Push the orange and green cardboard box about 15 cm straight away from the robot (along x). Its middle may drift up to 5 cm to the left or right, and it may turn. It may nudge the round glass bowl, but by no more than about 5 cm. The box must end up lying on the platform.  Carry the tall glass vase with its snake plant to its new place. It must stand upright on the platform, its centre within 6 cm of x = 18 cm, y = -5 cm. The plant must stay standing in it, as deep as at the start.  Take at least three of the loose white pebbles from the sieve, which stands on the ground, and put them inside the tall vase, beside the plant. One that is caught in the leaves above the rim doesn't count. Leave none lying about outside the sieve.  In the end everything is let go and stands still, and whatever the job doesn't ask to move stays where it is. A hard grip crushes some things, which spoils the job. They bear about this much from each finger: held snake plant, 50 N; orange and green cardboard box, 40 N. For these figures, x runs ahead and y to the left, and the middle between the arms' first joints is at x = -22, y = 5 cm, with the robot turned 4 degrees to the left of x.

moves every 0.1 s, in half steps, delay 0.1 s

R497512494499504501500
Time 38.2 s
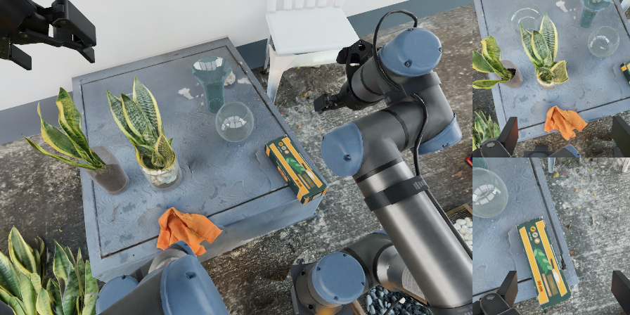C557 R562641380495589546600500510087 L431569340496590543599499511087

R495526491497508500500
R488560479494520503500
R484586471491530503500
R477618459487542507500
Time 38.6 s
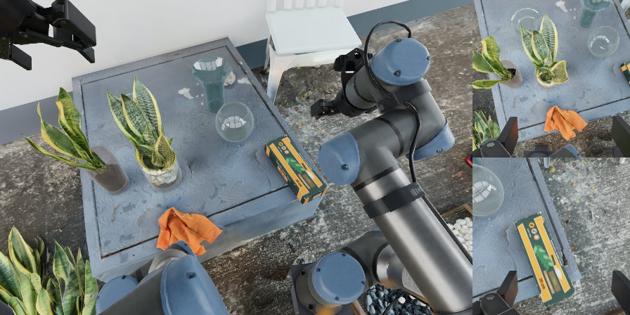C557 R560651376499590544600502499087 L431569340496590543599499511087

R473632454486548505500
R470642448484550507500
R470642448483552505500
R471644447484552507495
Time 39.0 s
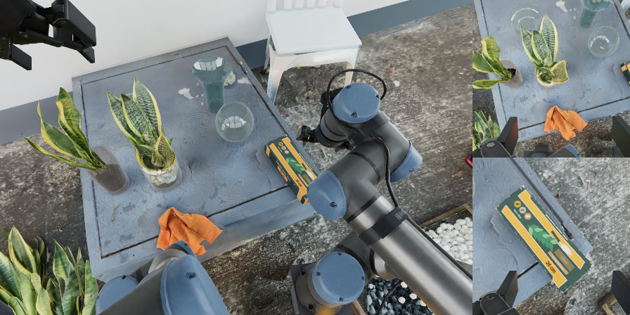C557 R556672369506594535596504472087 L431569340496590543599499511087

R470644448484552507495
R471644450486550505494
R468642450483550505500
R473628454486546505500
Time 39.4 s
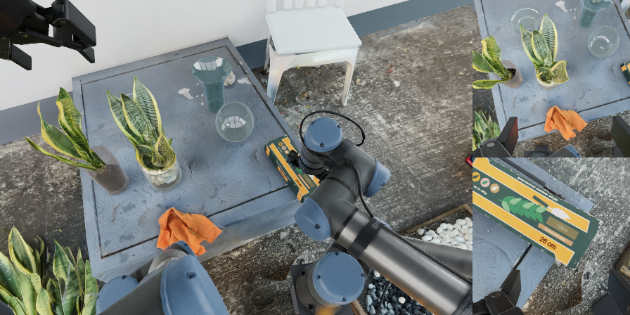C557 R550699359512597522581503442082 L431569340496590543599499511087

R475612460489540505500
R484576471493526504500
R488552481493518501500
R495522491497508500500
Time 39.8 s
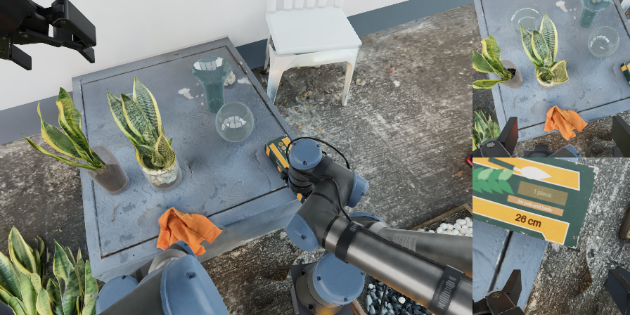C557 R546717352513598512566500425081 L431569340496590543599499511087

R497510497
hold
hold
hold
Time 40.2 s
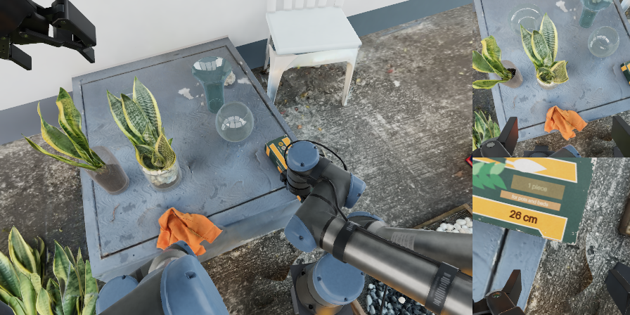C557 R546719352514598511564500423081 L431569340496590543599499511087

R501512504
R503524506
R507554513
R508574517
R512578530
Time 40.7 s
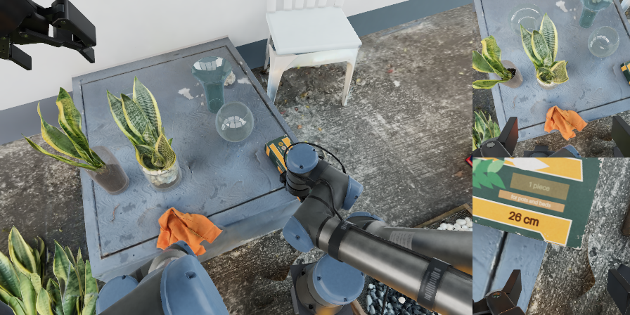C557 R546725353514598511564500423081 L431569340496590543599499511087

R515566536499498501500
R516536548
R514516553
R503500564
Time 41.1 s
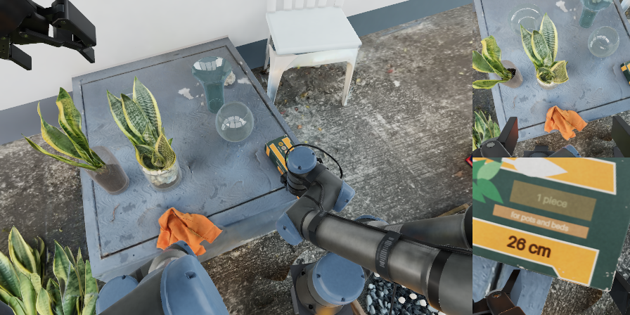C557 R549736360513599511565500424081 L431569340496590543599499511087

R497500569
R491500572501502501500
R493498573
R491500572
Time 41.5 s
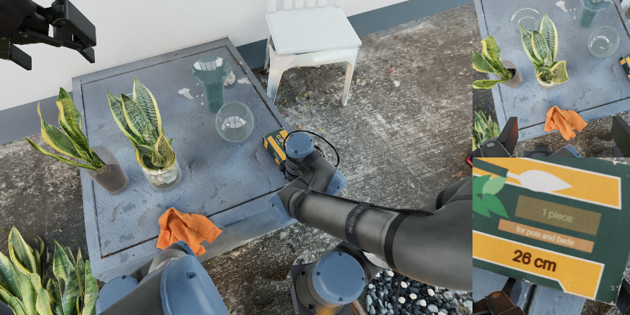C557 R549736373513599511564500423082 L431569340496590543599499511087

R491500572500502500500
R493500571
R491498572
R493498573500502500500
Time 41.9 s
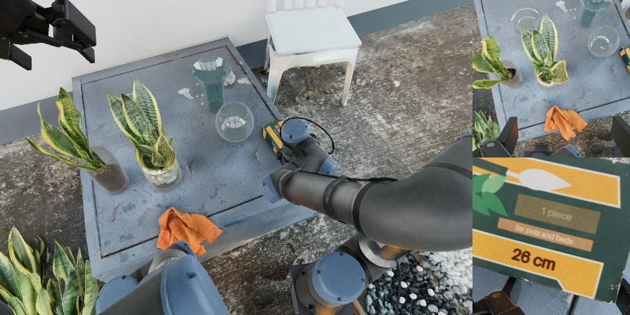C557 R547736387513599511563500423082 L431569340496590543599499511087

R491500572
R495500558
R496500542
R498500521
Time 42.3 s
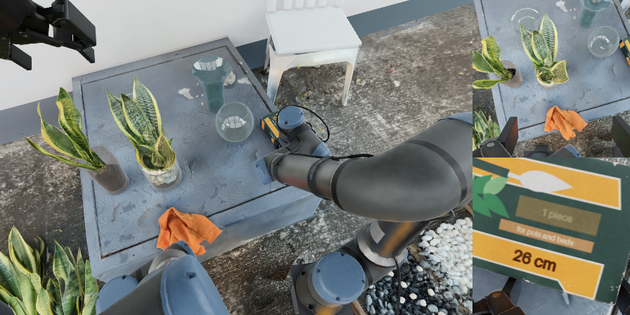C557 R546736398513599510563500422082 L431569340496590543599499511087

R500500508
hold
hold
R497490494 L497506511500504500500
R495478486 L492514521501506499500
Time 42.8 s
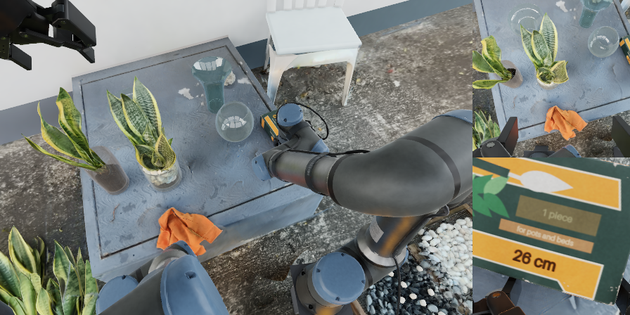C557 R546735399513599510563500422081 L431569340497590543599499511087

R492454466500502500500 L483530549502516496492
R491438453 L476542567503522494492
R521434455500506503493 L467560596503532492484
R552442464500506503493 L461570610504536490492
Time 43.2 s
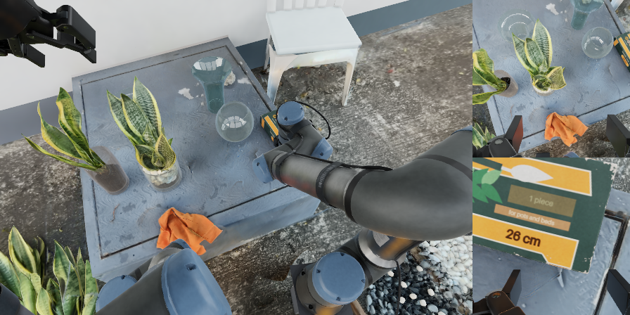C557 R545727393513599510562500421081 L428575349504590544600496500079

R598450472498510504485 L458576618504540490484
R622450474498512504492 L459576619504542490492
R643450476497516506484 L459576619504542490483
R643448476497516506491 L458578621504542490491
